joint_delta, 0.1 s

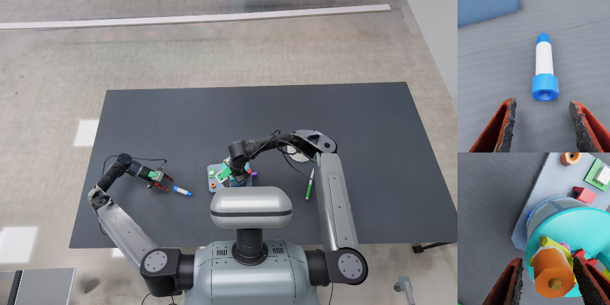R joints 41 173 -69 -4 -87 -16, 357 26 196, 2 6 -100, 87 50 4, 35. L joints -11 131 -123 -50 83 123, 373 347 37, -32 -77 -55, -92 39 -1, 42. Camera 23 44 1189, 40 1 -92, -3 -100 -2

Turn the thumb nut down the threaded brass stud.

R512499502512507497501 L500500500500500500501
